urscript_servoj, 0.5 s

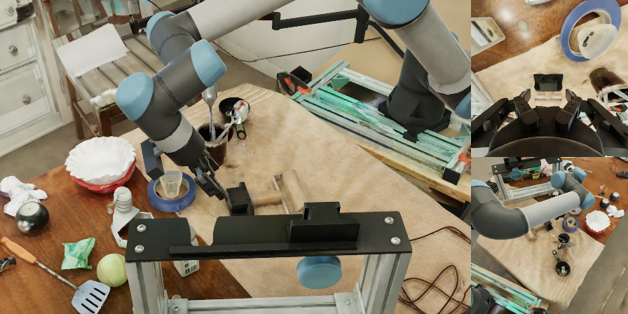R joints -192 -47 64 -77 -86 7, 646 20 99, -47 17 -86, -34 -94 0, 77. Camera 1086 731 910, -42 -62 -67, -83 56 0
servoj([-3.3471, -0.8229, 1.1136, -1.3399, -1.4980, 0.1234])
rq_move(25)

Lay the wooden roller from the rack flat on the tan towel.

halt
